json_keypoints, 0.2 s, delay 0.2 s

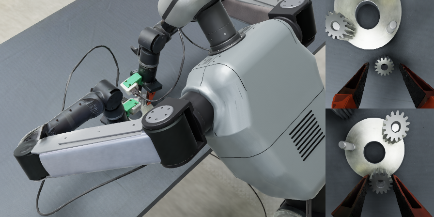R 363 -54 41, 3 20 -98, 99 -16 -1, 42. L 310 103 31, 3 -21 -98, -100 -9 -1, 63. Camera -390 706 1218, 43 -49 -76, -75 -66 0
{"right": {"points": [359.7, -77.9, 158.3, 332.4, -49.0, 40.9, 393.4, -58.9, 40.6]}, "left": {"points": [306.3, 128.3, 148.0, 268.4, 99.6, 30.2, 351.2, 107.3, 31.1]}}

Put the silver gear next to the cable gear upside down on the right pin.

{"right": {"points": [360.5, -78.6, 150.7, 353.8, -52.6, 33.3, 373.6, -55.8, 33.2]}, "left": {"points": [306.3, 127.6, 135.2, 268.1, 98.2, 17.7, 351.3, 106.4, 18.3]}}
